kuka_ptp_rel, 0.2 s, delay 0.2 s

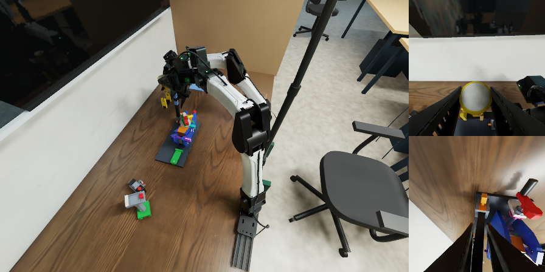R joints 4 133 122 -72 -21 88, 478 -158 106, 9 36 -93, -99 -11 -13, 23. L joints -44 111 109 -19 -42 -14, 475 -50 355, 97 1 -26, 0 -100 -3, 45. Camera 117 508 782, 19 -59 -79, -95 -31 0

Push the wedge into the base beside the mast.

R: PTP_REL {A1 -1.08, A2 -4.70, A3 -7.41, A4 7.25, A5 -2.85, A6 -5.55}
R: GRIP(23.4)
L: PTP_REL {A1 0.30, A2 -0.32, A3 -1.47, A4 1.06, A5 0.22, A6 0.04}
L: GRIP(33.8)
